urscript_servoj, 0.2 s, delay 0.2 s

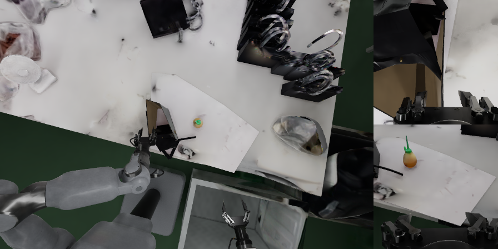R joints -131 52 108 122 49 -35 -51, 299 -449 181, 74 30 -60, 37 -93 -1, 88. L joints 108 78 -86 -107 -3 18 66, 532 38 218, 61 20 -77, -32 95 0, 51. Camera 530 -156 1077, 8 2 -100, 25 -97 0
servoj([-2.2885, 0.9091, 1.8930, 2.1355, 0.8525, -0.6064, -0.8955]) # right
rq_move(0) # right
servoj([1.8765, 1.3640, -1.4933, -1.8684, -0.0484, 0.3227, 1.1477]) # left
rq_move(107) # left

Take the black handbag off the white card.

servoj([1.9340, 1.3558, -1.4999, -1.8471, 0.0022, 0.3322, 1.1623]) # left
rq_move(109) # left
